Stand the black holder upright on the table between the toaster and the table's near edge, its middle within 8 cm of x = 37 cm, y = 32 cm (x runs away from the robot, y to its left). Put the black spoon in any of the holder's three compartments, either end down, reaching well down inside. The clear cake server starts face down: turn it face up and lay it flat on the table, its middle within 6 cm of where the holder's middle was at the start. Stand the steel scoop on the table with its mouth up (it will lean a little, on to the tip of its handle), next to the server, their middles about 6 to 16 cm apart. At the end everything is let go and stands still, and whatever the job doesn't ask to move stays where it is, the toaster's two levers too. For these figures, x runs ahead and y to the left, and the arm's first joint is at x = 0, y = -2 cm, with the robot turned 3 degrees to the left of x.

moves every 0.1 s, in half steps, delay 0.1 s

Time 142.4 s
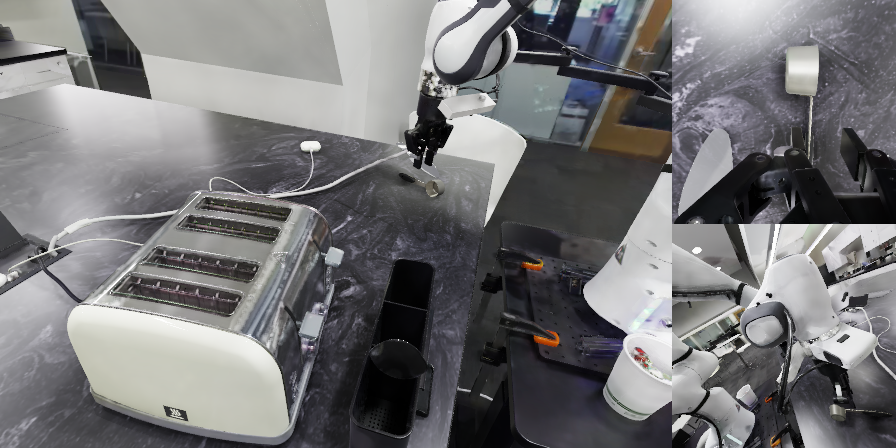C535 R557602460499600500416499446034e621465390

R502500496
R502500496
R502500496
R502500496
R502500496
R502500496
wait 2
R503518498499498498500
R508536497499496498500
R506552498
R502564503
R496560508
R494554509502496503500
R491540509503496505500
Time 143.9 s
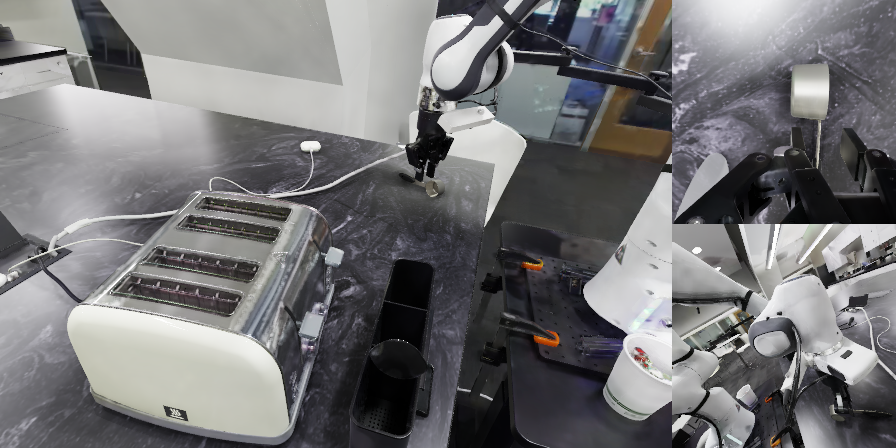C535 R559610458502600498416501445034e617467393

R490530510502498506500
R490518510502498506500
R490510510502498506500
R489504508502498506467
R489502508502498506467
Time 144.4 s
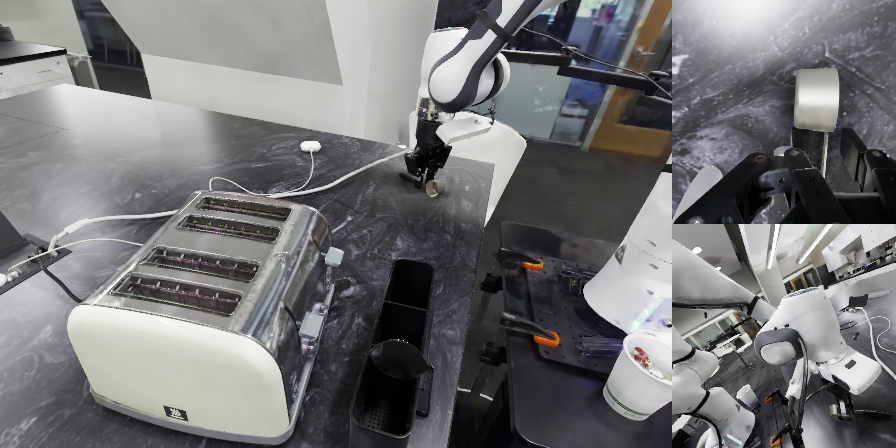C535 R560615458503600498416501445032e614469395

R489502508502498506471
R489502508502498506481
R490502507502498506491
R495502503
R497502502
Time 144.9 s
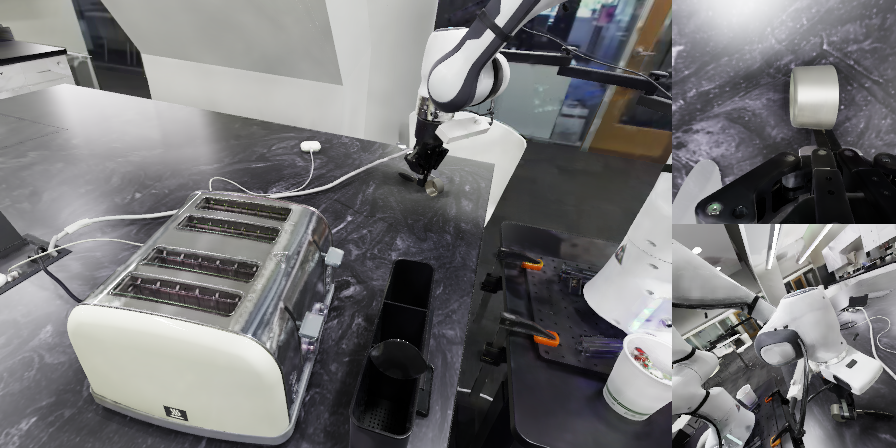C535 R558615459500600499417500444003e614469395

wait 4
R502504499
R502490499
R502478499
R502458499
R502438499
R503422498
R507412495
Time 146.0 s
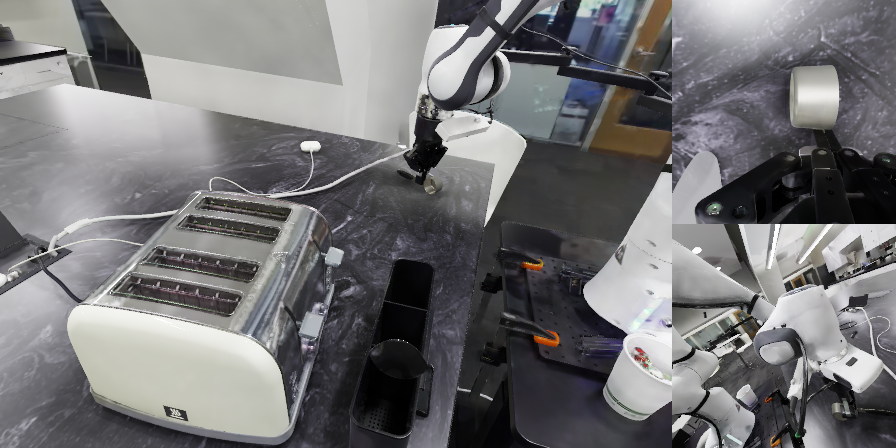C535 R557613460499600500417499444003e615468395

R509426496
R509446496
R512464496
R513476498498500494498
R513480498498500494498
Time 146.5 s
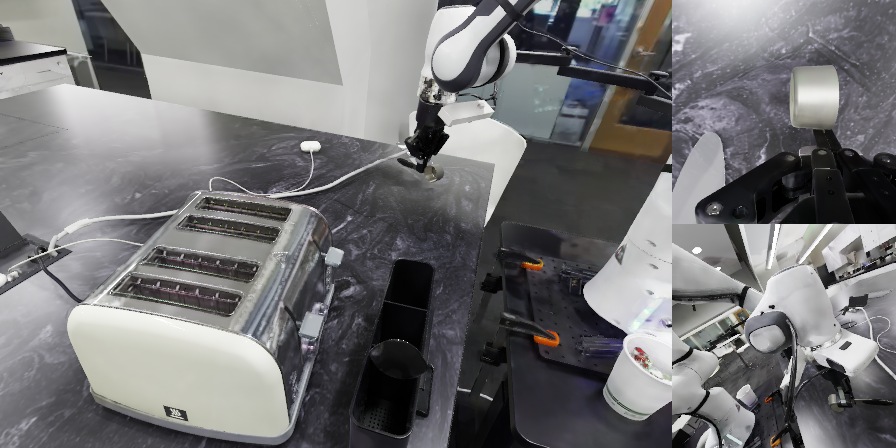C535 R556605460497600500417497444003e620466391

R513480498498500494498
R510480500
R507482503
R501488502
R498494501
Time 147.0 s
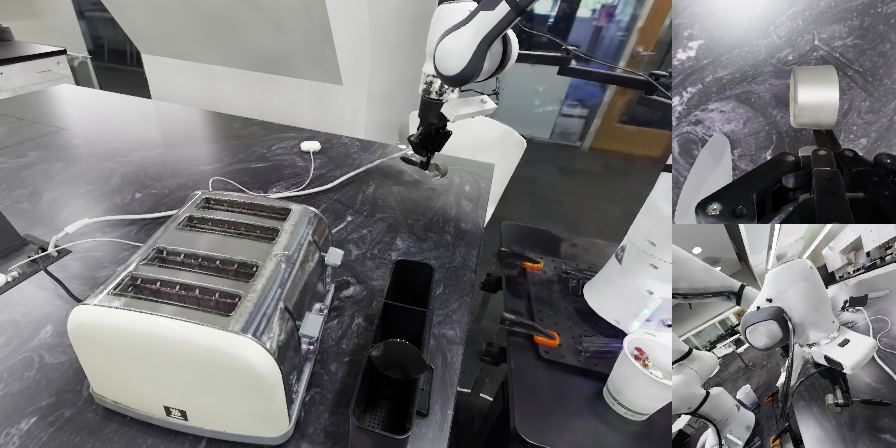C535 R558603460499600499417499444003e621465390

hold
R496504498
R496504498
R497504500
R497504500
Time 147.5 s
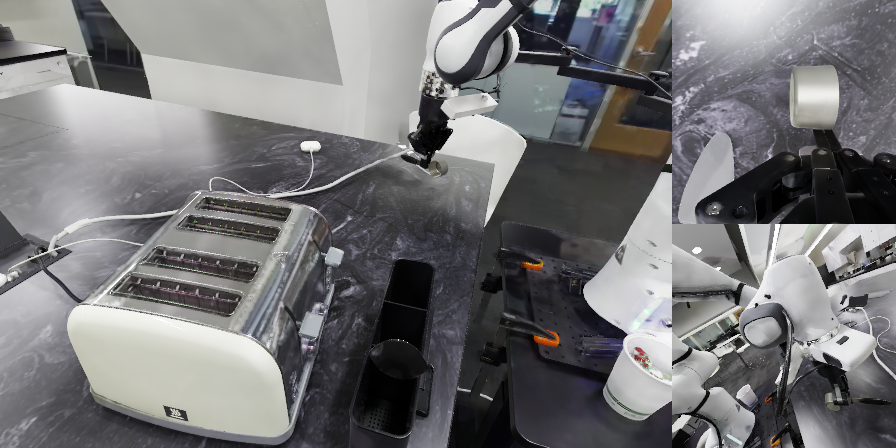C535 R558602459500600499417499444003e622465389

R498504501
R498504501
R501504502
R501504502
R500504503
R498504501
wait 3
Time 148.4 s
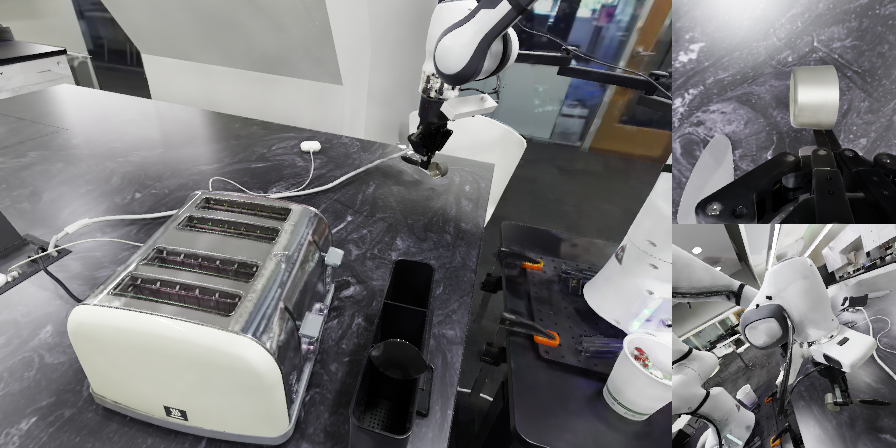C535 R558602459500600499417499444003e621465390

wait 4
R476500487494496502498
R454500476485490503498
R429498462476484507498
R412496455470480509498
R410494456468480510498
R408494457466478512498
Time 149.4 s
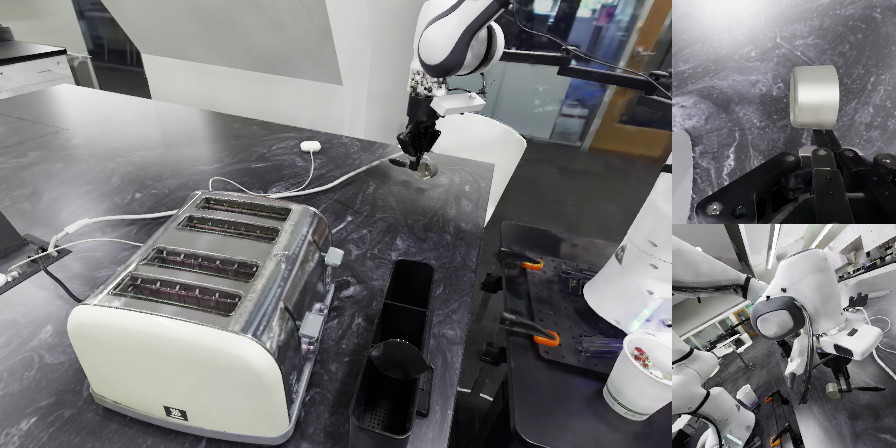C535 R549602455498599489421492440003e617467391

R407492455466478512498
R409492459466478512498
R407490458466478514498
R405490459466480517498
R408490460466480517498
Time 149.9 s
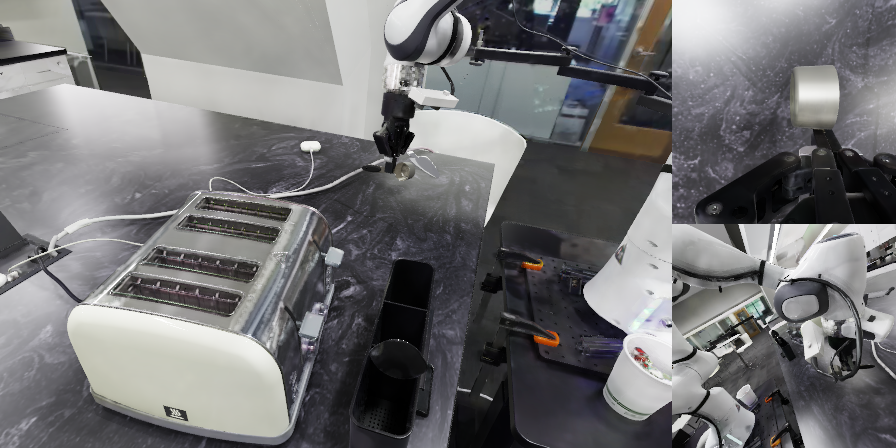C535 R533600446495596471430476433003e610471396

R409490462466480517498
R406490461467480519498
R407490463467482519498
R405490462466482522498
R405490462465482523498
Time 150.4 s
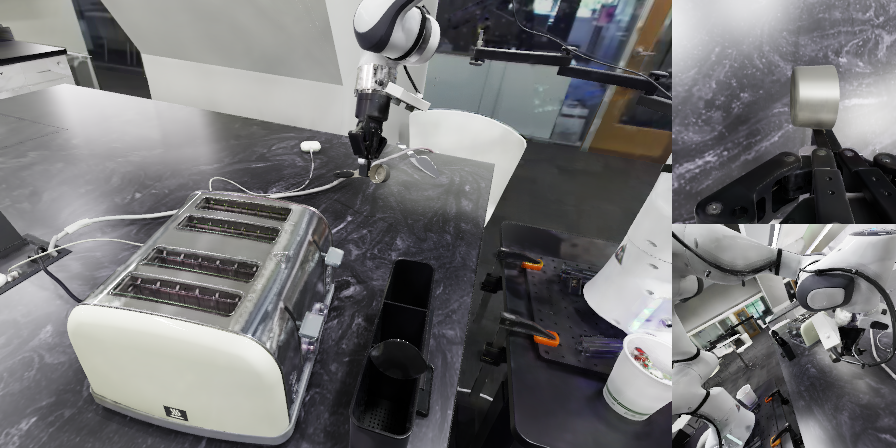C535 R518599437492588453440458432003e602477402

R406490464466484522498
R404492465466484524498
R401494465466484524498
R402494466467486526498
R404504468465486527498
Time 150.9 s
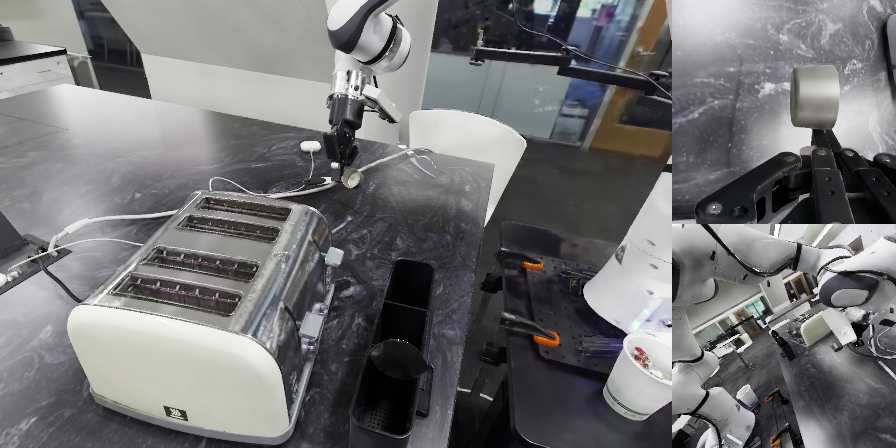C535 R502598429489577437453440435003e594487409

R404512468465486527498
R409518472465488527498
R426536482469490525498
R441548490471492525498
R460538499478494521498
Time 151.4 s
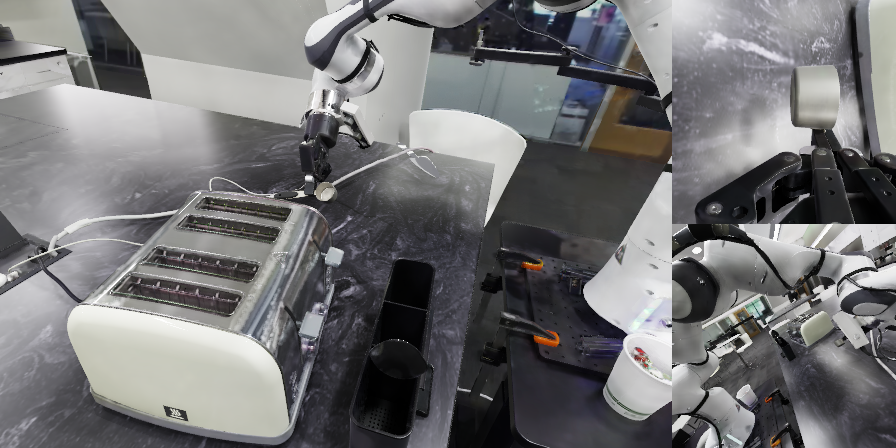C535 R489604422487564425465426443003e586500416

R472530505484498516498
R479520508489500513498
R480510507491500511498
R482504506491500509498
R485500506493502507498
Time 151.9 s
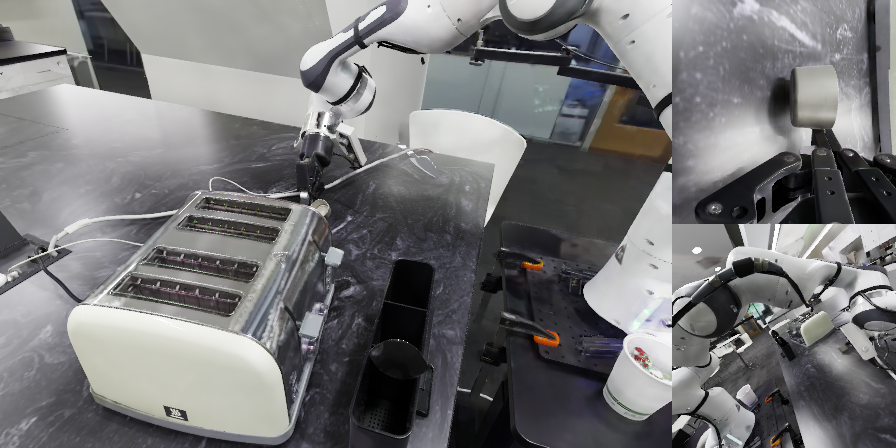C535 R486613421486559421470421446002e583510420

R486500505493502507498
R488500504495504506516
R489500505495504506516
R489500505495504506513
R487496506496504508500
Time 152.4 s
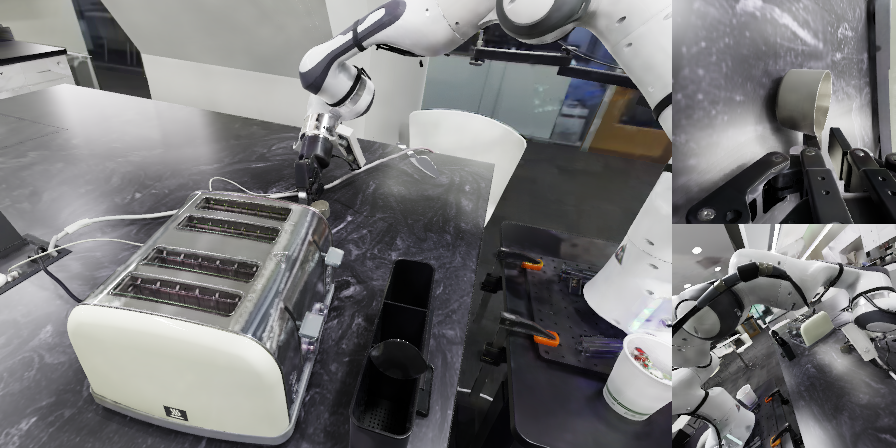C535 R486614421486558420471420447017e582511421

R487490506496502508500
R489490505497502507500
R494492502
R496496498
hold
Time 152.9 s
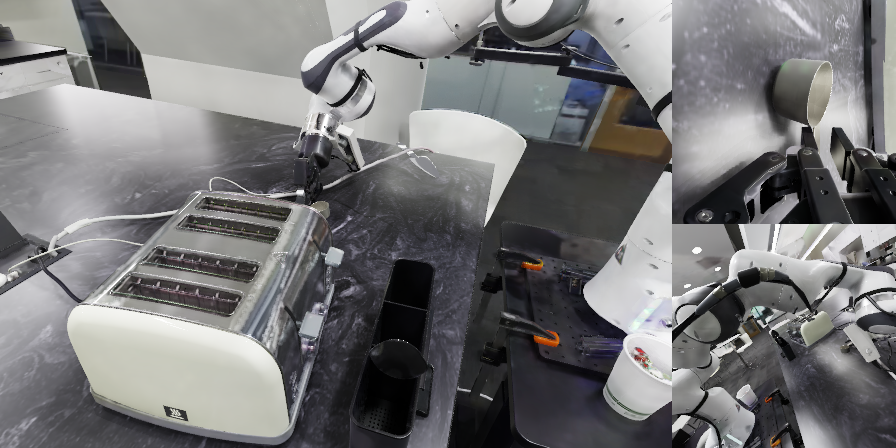C535 R484613422483556419473418449018e583512422

hold
hold
R501500502502500499509
R503500505502500499509
R504496509502500499511
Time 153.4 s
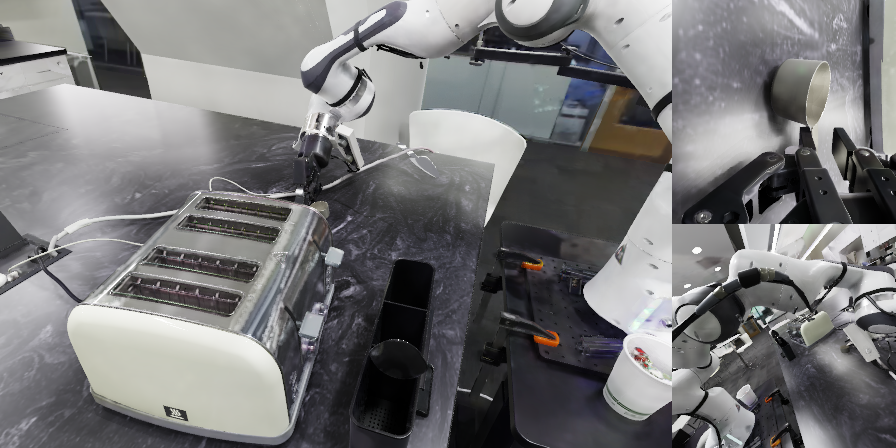C535 R484612422483556419473418449024e583512422

R506492515502500499505
R507484524502500499509
R510480532500500497506
R513482525
R514486517
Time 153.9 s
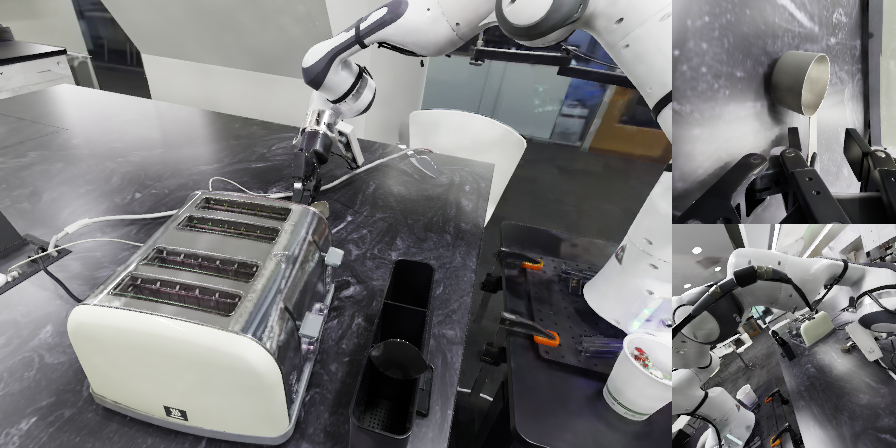C535 R483611425481556419474418449038e583512422

R515494507499496496500
R513496501501496494500
R512498499501496494500
R513498501501496494500
R511498502501496494500
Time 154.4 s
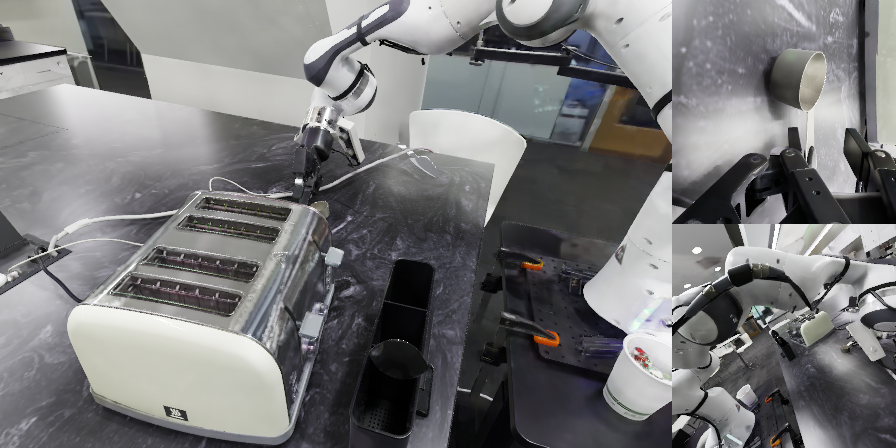C535 R484610426481556419474418450038e584512423

R510500503501498494500
R507502503
R503504500
hold
hold
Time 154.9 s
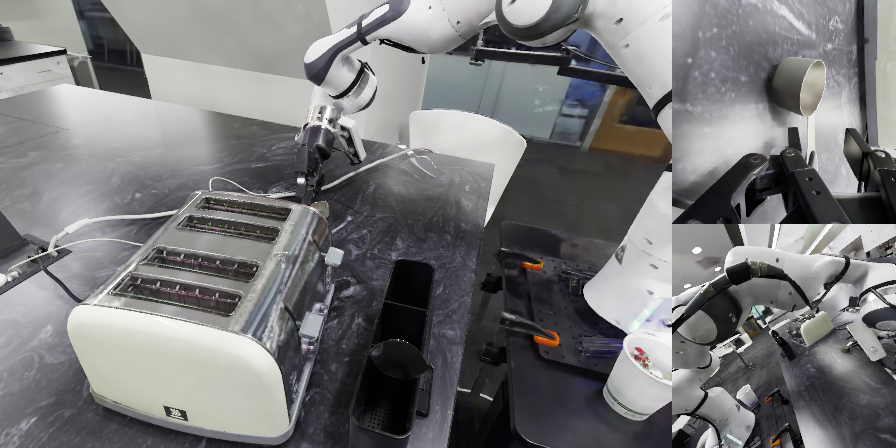C535 R485610427483556419473418449038e584512423

hold
hold
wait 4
R504480519
R507460537502500499500
R525448556507506493506
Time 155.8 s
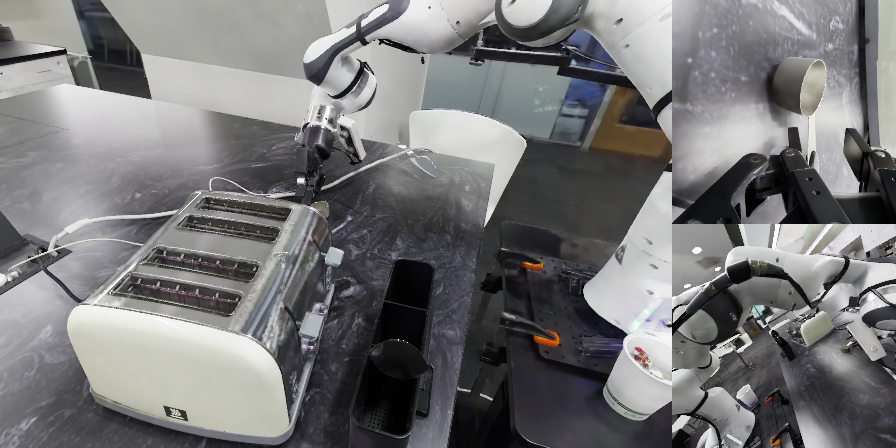C535 R485609427483557419472419449038e584512423

R539444568514510485506
R553442571518512480500
R544452545514508485500
R552458539514510485506
R564466538514512482506
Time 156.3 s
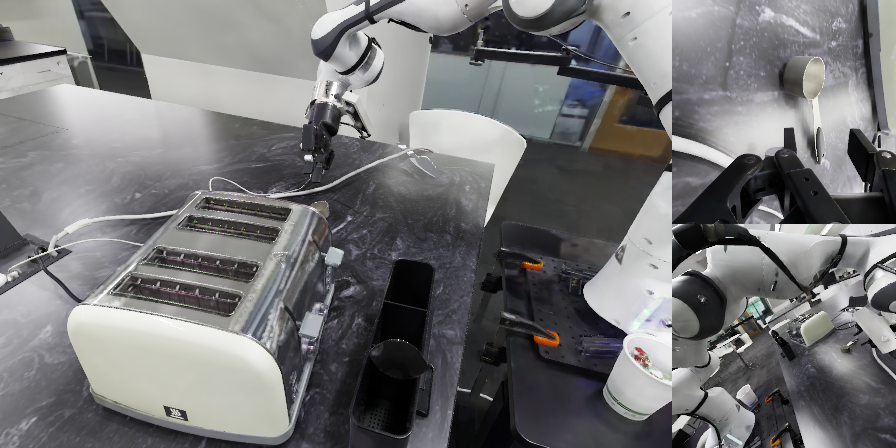C535 R490601440484565425463426444045e587507423

R578470545518516480500
R565476530514512485500
R568476530515514487506
R572478532518516484506
R582480543522518482505
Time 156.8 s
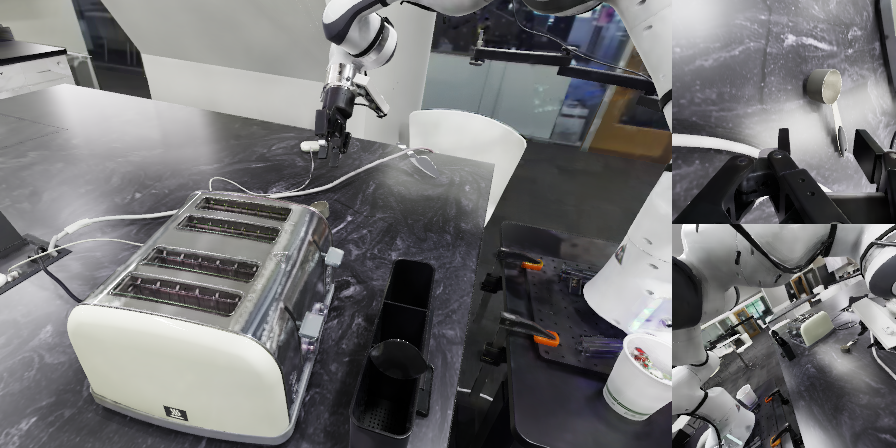C535 R500596449487572432452436441054e590500421

R565484530518514487500
R567484529518516487506
R571486531520518486506
R582488540523520484506
R565490525517514490500
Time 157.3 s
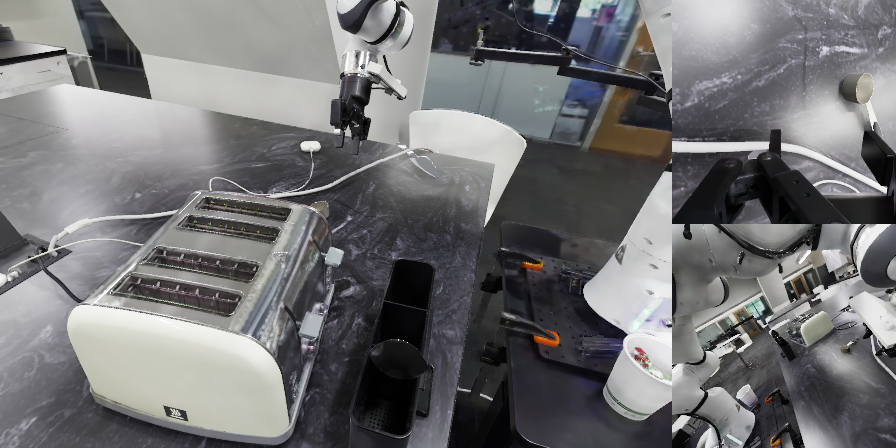C535 R511594459489581442440448439063e595493418

R567488526517516490506
R571490528519518489506
R583492537524520485500
R567494521519514492500
R569492522519516492505
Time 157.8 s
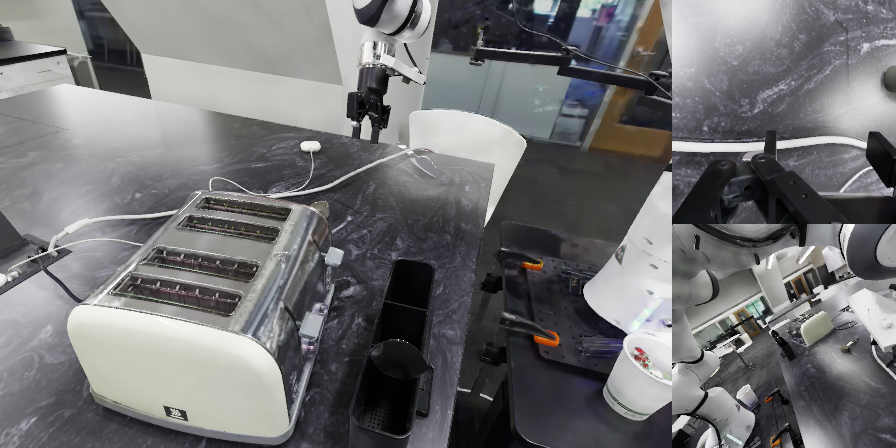C535 R522591469491587452430460440069e599487415

R573494524520518491505
R583496534524520488500
R565496520519514492500
R568498520519516492500
R572500522521518492500
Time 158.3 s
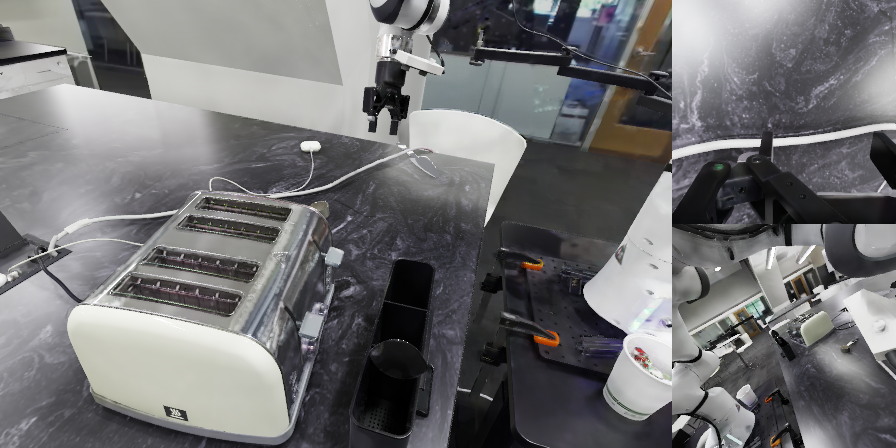C535 R534590478493593463422472444074e603482412

R582502533523520491500
R566502517518514494500
R569502517518516494500
R571504521521518495500
R581508528524520493500
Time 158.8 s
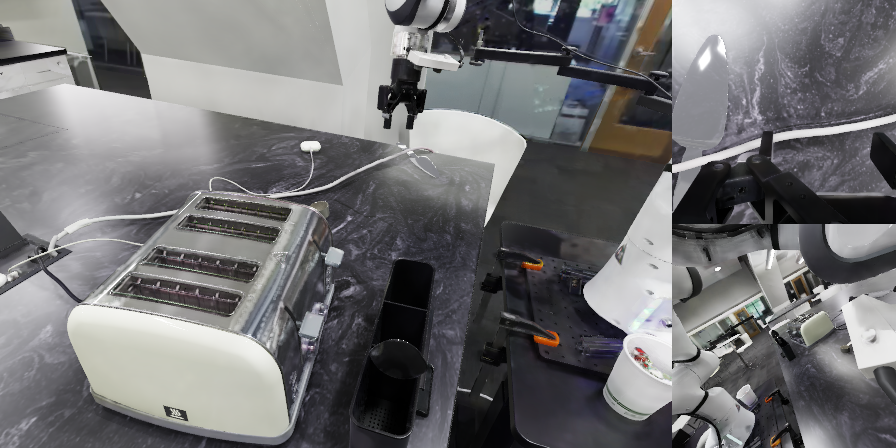C535 R545590487496597475415483450074e607478409

R564506514517514496500
R566512514518516497500
R569520517520518498500
R574524521522518497500
R563522509518514497500
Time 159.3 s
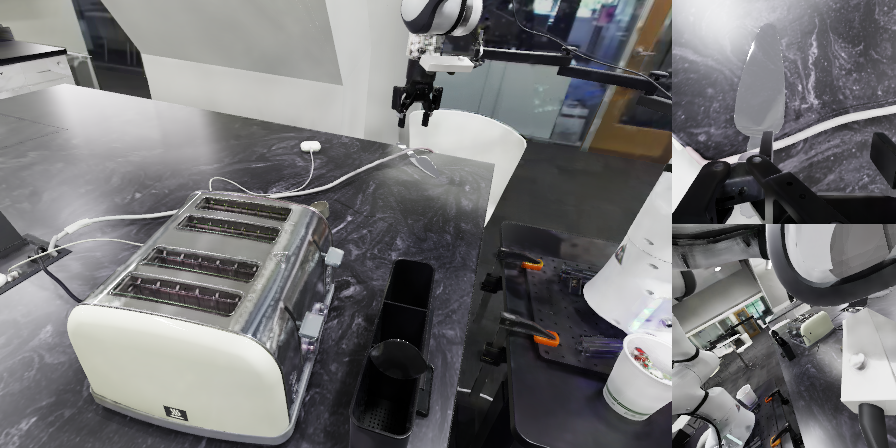C535 R557592496498599488409493459074e610476407

R545530498513510498500
R529534489512508499500
R521540485510506500500
R518538484507504500500
R518536484506504501500
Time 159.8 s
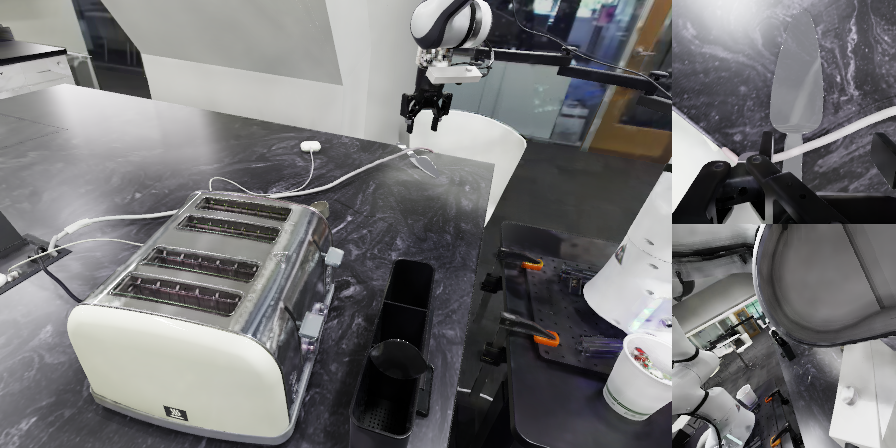C535 R563597499499600495406498465074e611475407

R516532488506502501500
R515532490506502501500
R515532490506502501500
R513532491
R512530489504502499500
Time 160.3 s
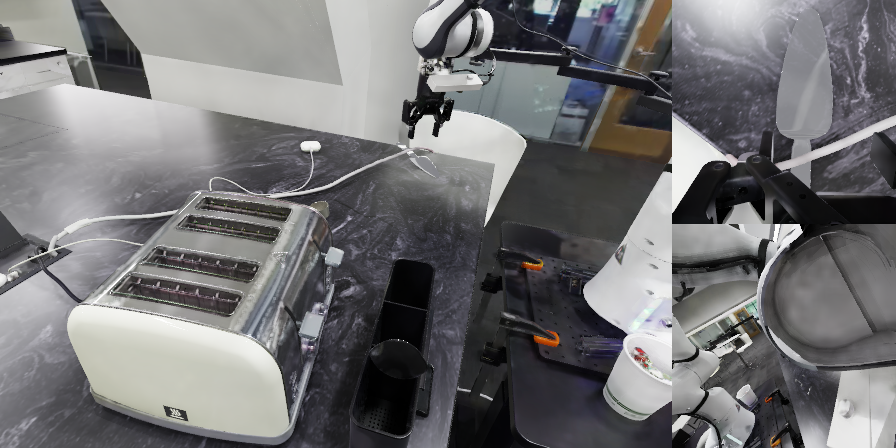C535 R565600499499600498406499467074e610475407

R511524487
R511520487
R508516487
R509514489
R508512487
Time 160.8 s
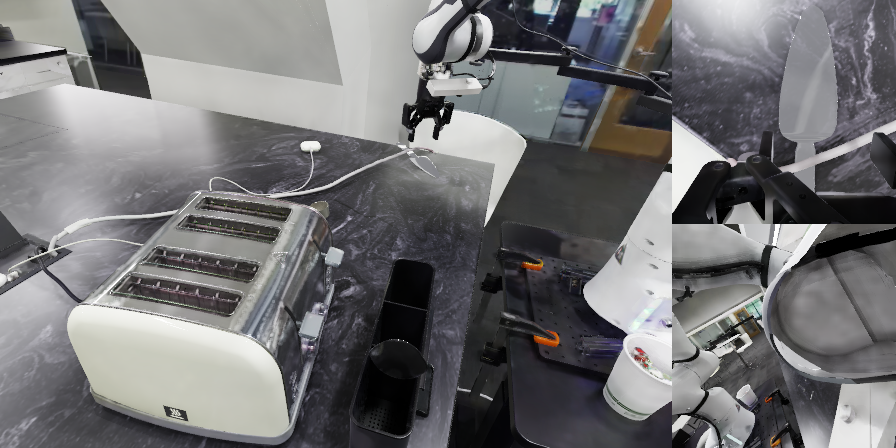C535 R565602500500600498405499468074e610476408

R510512486
R508510487
R506506488
R504498492
R502494496
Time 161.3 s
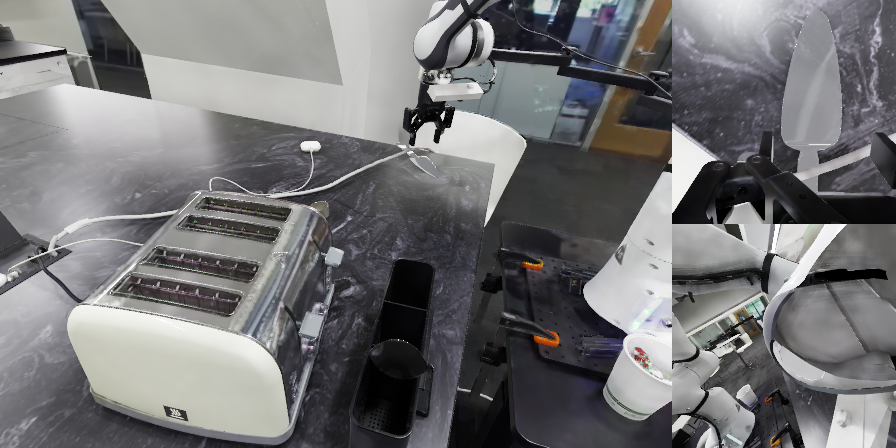C535 R566605499500600499405500468074e610476408

R500490497
R500492497
R500494497
hold
hold
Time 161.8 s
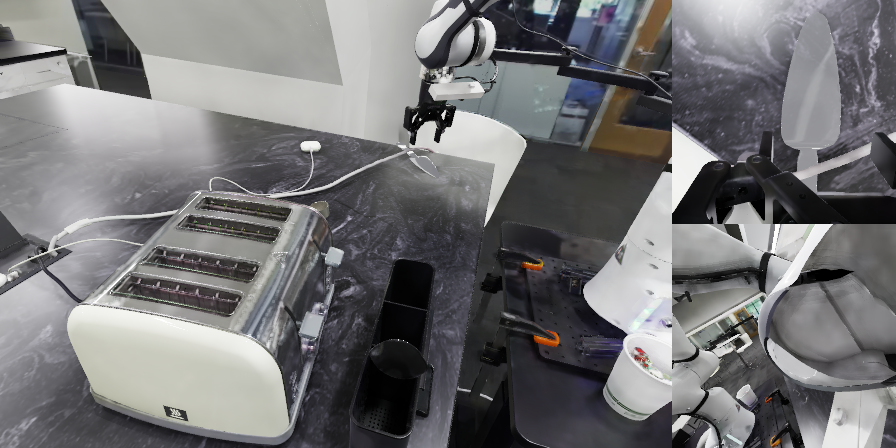C535 R566604498499600500405499468074e610475407

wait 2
R500510497
R501518494
R503532490
R504542488
R501552487
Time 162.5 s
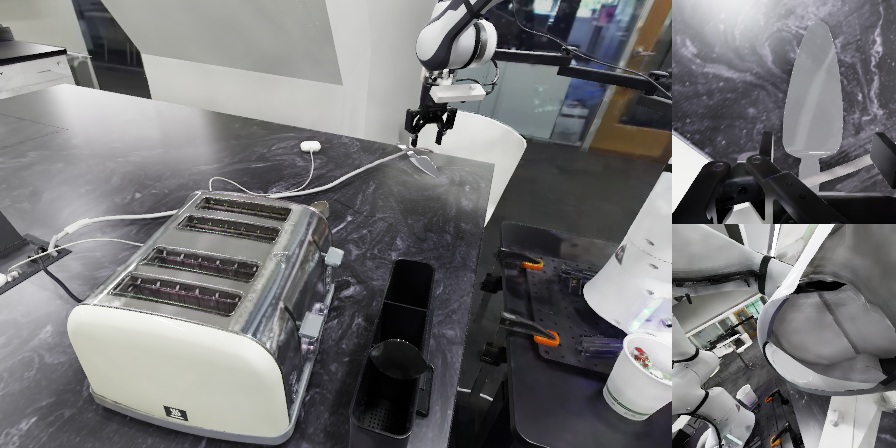C535 R567605497500600499405500468074e610475407

R498556487
R495546493
R492542496
R490540497
R490538497
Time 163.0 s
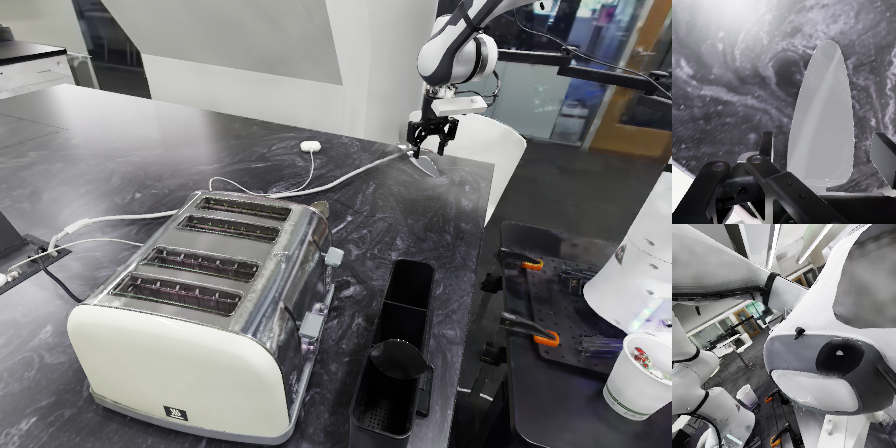C535 R569612494501600499405501467074e609476407

R489532498
R488530501
R488528504
R486528505
R486528505
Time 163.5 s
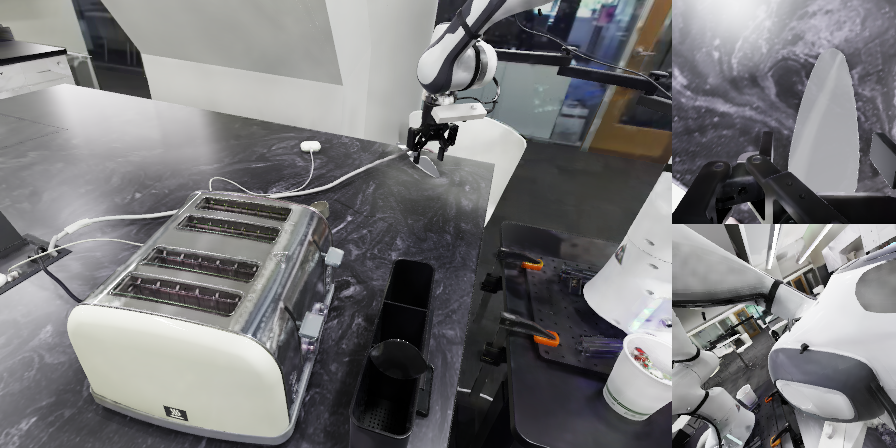C535 R569615493502600500405501467074e608477408

R486526505
R487526506
R487524506
R487522506
R487520506
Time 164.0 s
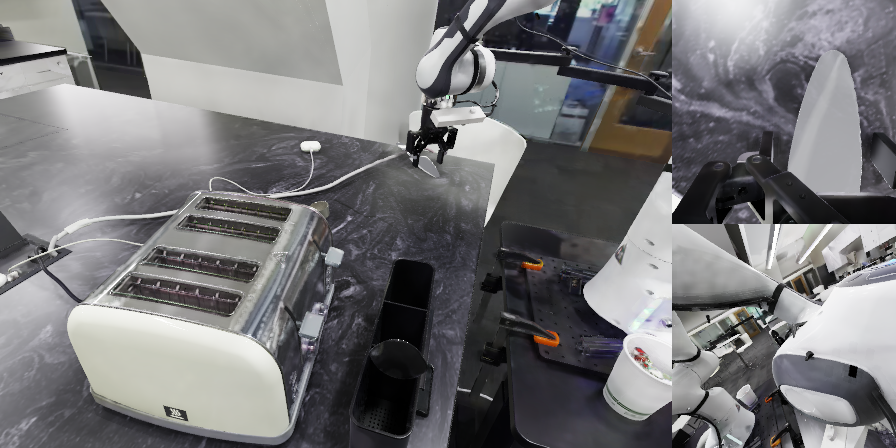C535 R569618492502600500405502468074e607478409

R487520506
R487518506
R490516507
R493512507
R494508509
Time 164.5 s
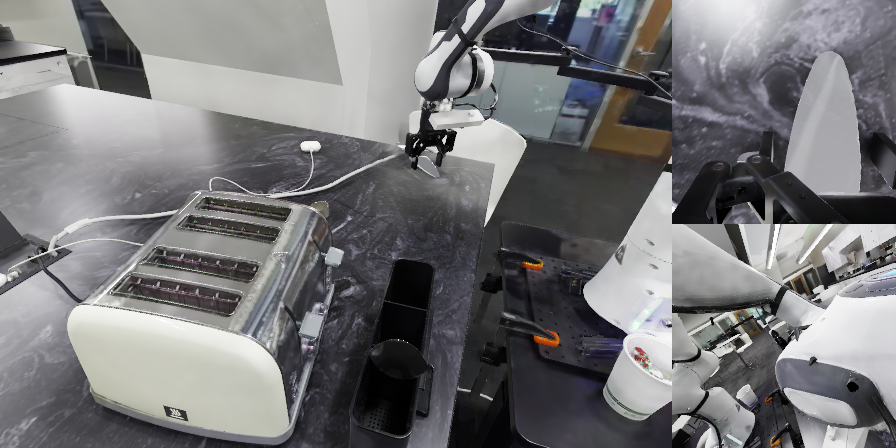C535 R568619492501600500405501468074e606479410

R494508509
R496508508
R496506508
R497506507
R498506504
